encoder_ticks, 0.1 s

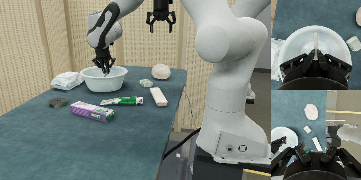R joints 0 -41 1 -154 1 112 45, 322 -245 304, -3 0 -100, -100 -1 3, 85. L joints -29 45 -4 -87 -18 141 17, 617 -190 88, 3 -31 -95, -99 -15 1, 11. Camera 31 943 433, 32 -88 -34, -94 -34 -1
2048,1583,2058,295,2056,3319,2559,85,1713,2560,1998,1064,1846,3656,2242,11

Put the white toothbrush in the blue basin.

2048,1583,2058,295,2056,3319,2559,85,1726,2579,1980,1065,1831,3688,2271,0
